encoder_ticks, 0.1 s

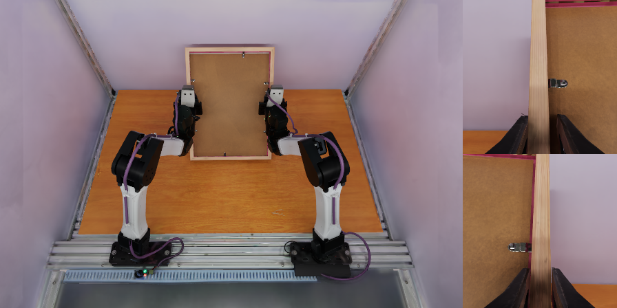R joints 21 121 67 57 23 -4, 564 -157 208, 100 -3 5, -3 -100 5, 15. L joints -21 121 66 59 -21 2, 561 160 209, 100 2 6, 2 -100 -2, 22. Camera -163 4 967, 51 -1 -86, 0 -100 1
2287,3423,2816,2693,2306,2000,15,1814,3421,2800,2716,1805,2073,22

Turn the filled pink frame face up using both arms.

2277,3405,2840,2761,2274,1985,0,1817,3402,2827,2785,1822,2108,0
